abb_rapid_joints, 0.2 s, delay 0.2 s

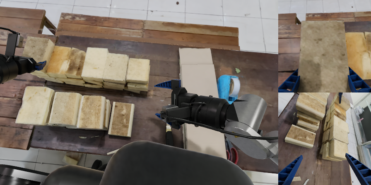R joints -33 -63 34 -130 101 -50 30, 318 -15 252, 18 76 -63, 83 23 51, 100. L joints 7 60 18 -98 -117 -57 -89, 399 522 177, 62 5 -79, 8 -100 0, 81. Camera 137 16 883, 30 6 -95, 21 -98 0
T_ROB_R: MoveAbsJ [-33.0,-62.8,34.3,-130.5,101.3,-49.9,30.5], vmax, fine, tool0;
T_ROB_R: g_MoveTo 99.9;
T_ROB_L: MoveAbsJ [7.3,59.9,18.3,-98.1,-116.6,-57.5,-88.9], vmax, fine, tool0;
T_ROB_L: g_MoveTo 81.1;

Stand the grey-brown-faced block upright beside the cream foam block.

T_ROB_R: MoveAbsJ [-33.7,-62.6,34.2,-129.6,99.9,-50.5,31.0], vmax, fine, tool0;
T_ROB_R: g_MoveTo 101.0;
T_ROB_L: MoveAbsJ [7.3,60.2,19.0,-98.7,-116.5,-58.4,-89.3], vmax, fine, tool0;
T_ROB_L: g_MoveTo 40.3;
